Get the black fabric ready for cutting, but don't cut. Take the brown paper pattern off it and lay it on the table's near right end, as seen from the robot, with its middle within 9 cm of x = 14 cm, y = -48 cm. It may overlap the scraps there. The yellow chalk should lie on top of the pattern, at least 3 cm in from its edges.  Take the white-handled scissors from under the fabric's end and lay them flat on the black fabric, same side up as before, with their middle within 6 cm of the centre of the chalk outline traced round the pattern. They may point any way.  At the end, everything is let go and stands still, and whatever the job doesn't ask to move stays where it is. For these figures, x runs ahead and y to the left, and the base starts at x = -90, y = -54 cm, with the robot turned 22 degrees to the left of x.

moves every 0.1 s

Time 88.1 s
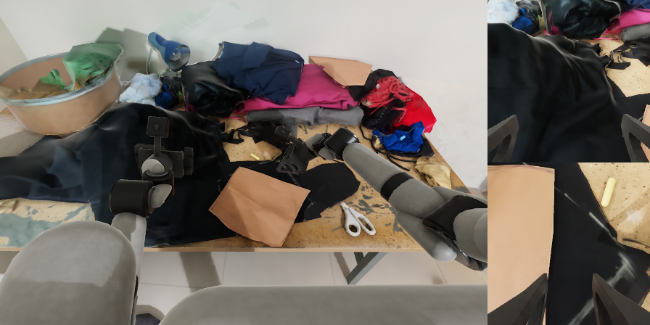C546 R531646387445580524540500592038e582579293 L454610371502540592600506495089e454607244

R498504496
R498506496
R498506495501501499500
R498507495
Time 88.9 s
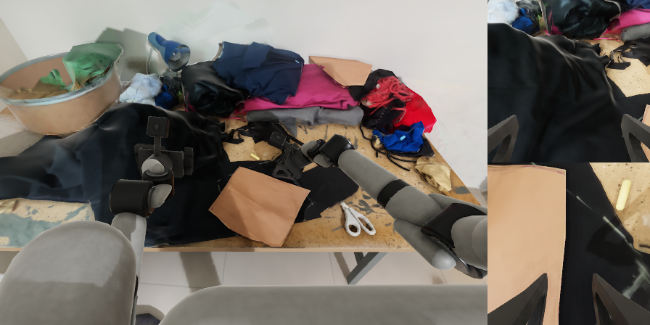C546 R528649384445579525540499592038e582581291 L454610371502540592600506495089e454607244

R501507496
R501507496
R501508496500502499500
R500509496
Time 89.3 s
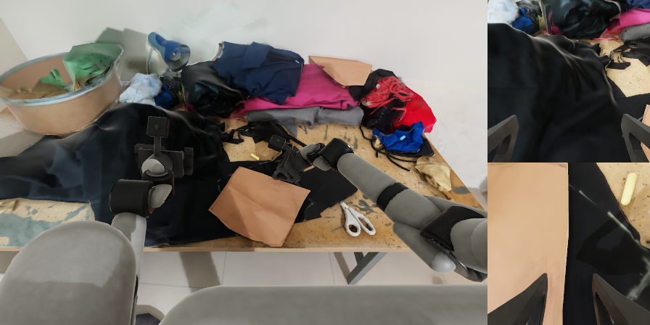C546 R528651383445580525541499591038e582582291 L454610371502540592600506495089e454607244

R500509497
R500509498
R501508499
R501508499
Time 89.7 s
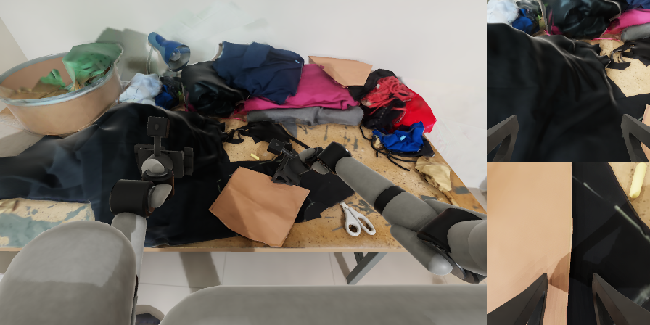C546 R528654382446580525541499591038e581583290 L454610371502540592600506495089e454607244

R501507500
R500506501
R501506501
R500500500500500500500
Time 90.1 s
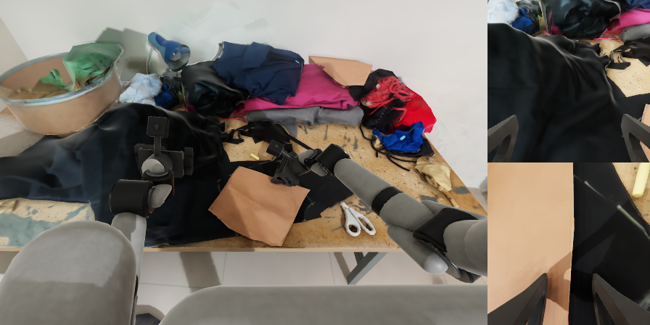C546 R527655383445580525541499591038e580583291 L454610371502540592600506495089e454607244

R500500500
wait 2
R501502499
R501501499
R501500500500500500461
R501500500500500500461
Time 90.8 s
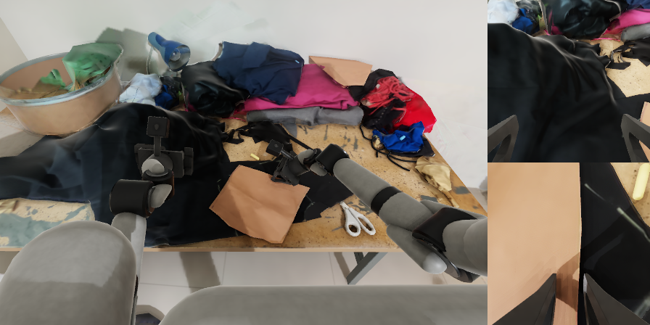C546 R527655383445580525541499591016e579583291 L454610371502540592600506495089e454607244

R502501500500500500477
R502501499500500500492
R501500499500500500492
R500500499500500500492
hold
hold
R499500500
hold
hold
R500500500
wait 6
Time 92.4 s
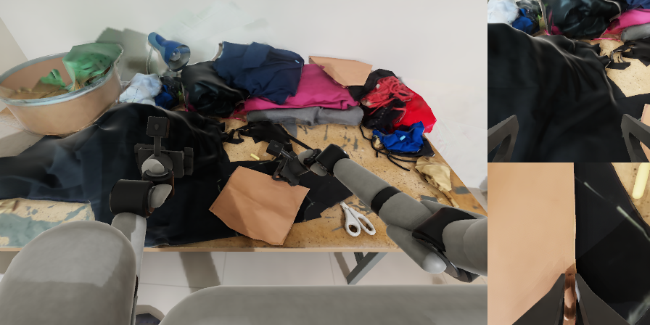C546 R527655383445580525541499591008e580583290 L454610371502540592600506495089e454607244

R508493498500504500492
R515487496500509500492
R528476495500515500492
R538471493500519499492
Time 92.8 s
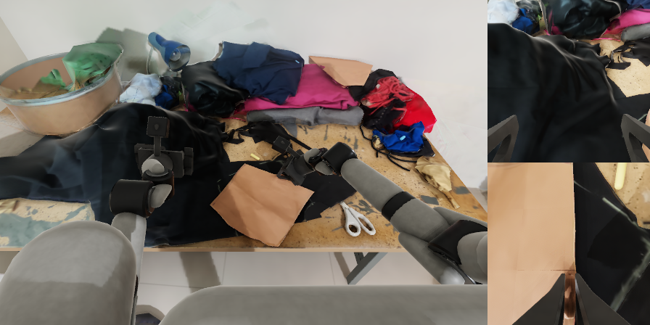C546 R533649381449579533554500584008e585585285 L454610371502540592600506495089e454607244

R544467493500522499492
R542468491500522500492
R540472489500520500492
R539474488499518500492
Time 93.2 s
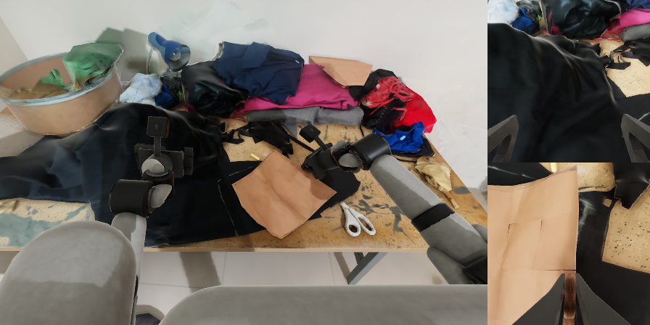C546 R551636378461579547577500564008e594588275 L454610371502540592600506495089e454607244

R542479487499516500492
R545481488500515500492
R551489485499513499492
R555494484499511499492
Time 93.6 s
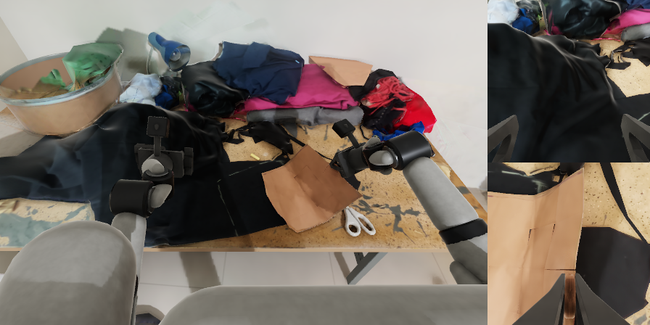C546 R571630374472579555589500546008e598591267 L454610371502540592600506495089e454607244

R558498484499510500492
R557499483499509500492
R554499483499507501492
R554498485500507501492
